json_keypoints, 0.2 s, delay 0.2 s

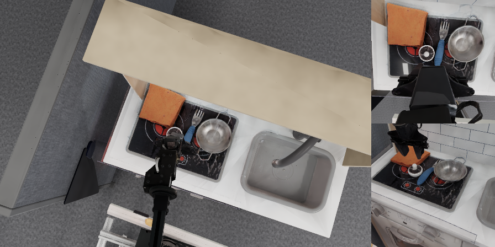R 288 69 112, 25 0 -97, 10 -99 2, 37. Camera 250 34 918, 12 4 -99, 35 -94 0
{"arm": {"points": [257.9, 68.2, 227.6, 285.6, 97.0, 110.9, 291.3, 40.2, 112.2]}}

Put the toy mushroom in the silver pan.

{"arm": {"points": [265.7, 74.9, 204.5, 293.0, 105.7, 88.4, 300.6, 50.5, 88.9]}}
